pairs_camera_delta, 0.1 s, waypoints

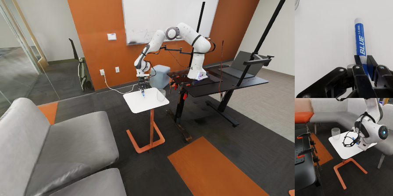R -50 -69 1239, 13 97 -20, -98 9 -18, 15. Camera 691, 0 -82 -57

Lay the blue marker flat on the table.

position x=+3 y=+11 z=+18 rotation rx=+1.8 ry=+1.5 rz=-0.5 grip=+19
